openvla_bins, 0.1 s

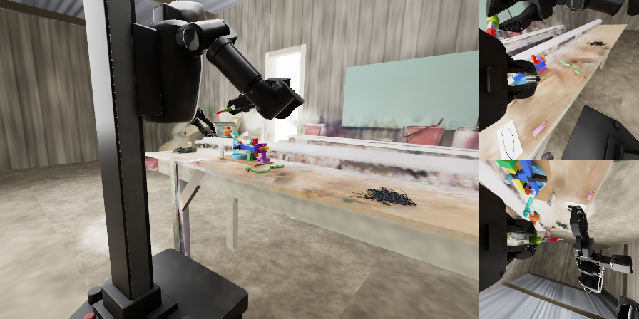R -53 -267 1276, -65 9 76, -32 -93 -16, 19. L -134 -131 1243, 70 71 3, -69 67 25, 18. Camera 258, 0 -98 -18

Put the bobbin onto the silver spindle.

128 128 128 128 128 128 14 126 125 129 138 135 127 11
